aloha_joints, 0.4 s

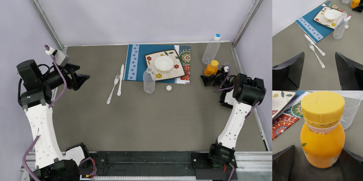R joints -23 135 52 79 -49 0, 491 -373 19, 89 44 -5, 44 -90 -6, 86. L joints 22 60 70 -37 63 27, 290 265 344, 70 -68 -21, -70 -71 -4, 63. Camera -162 10 959, 50 5 -86, 1 -100 -5
[0.378, 1.053, 1.222, -0.646, 1.100, 0.473, 0.72, -0.398, 2.355, 0.912, 1.387, -0.861, 0.006, 0.99]

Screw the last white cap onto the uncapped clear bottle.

[0.381, 1.064, 1.218, -0.646, 1.113, 0.438, 0.72, -0.449, 2.262, 0.843, 1.397, -0.892, -0.019, 1.00]
